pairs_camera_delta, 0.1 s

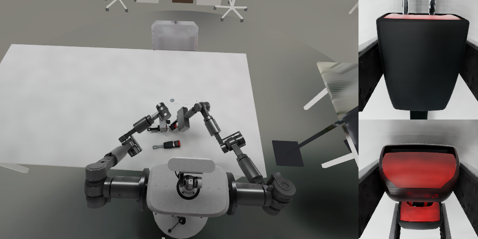R -38 56 1464, -51 43 74, 8 88 -46, 50. L -122 64 1461, -1 47 88, 10 88 -46, 50. Camera 1359, 1 -47 -88

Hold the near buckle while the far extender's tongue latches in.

R: position x=-6 y=+3 z=+3 rotation rx=+0.3 ry=+0.1 rz=-0.4 grip=-11 | L: position x=+0 y=+3 z=+4 rotation rx=-0.2 ry=+0.2 rz=+0.0 grip=-8
